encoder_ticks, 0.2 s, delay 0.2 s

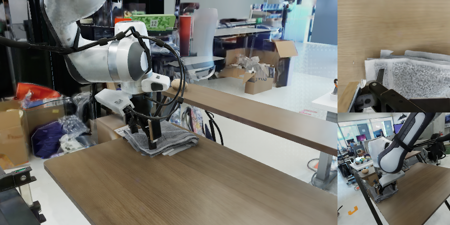R joints 4 70 23 -72 -37 140 40, 694 271 10, 9 1 -100, -1 100 1, 85. Camera 252 -398 395, 59 73 -34, 78 -62 0
2094,2844,2310,1229,1624,3644,2503,85

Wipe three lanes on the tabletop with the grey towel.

2105,2877,2303,1265,1621,3640,2502,85
